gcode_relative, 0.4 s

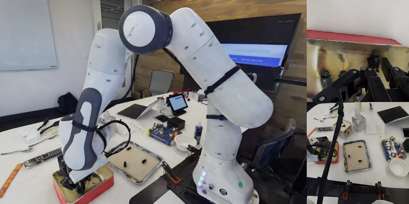R 401 353 77, -1 1 -100, -14 99 1, 20. Camera -131 487 664, 65 -68 -35, -70 -71 6

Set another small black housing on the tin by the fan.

G91 G1 X-0.3 Y-28.6 Z27.4 A-0.3 B1.2 C-0.8 S20.3
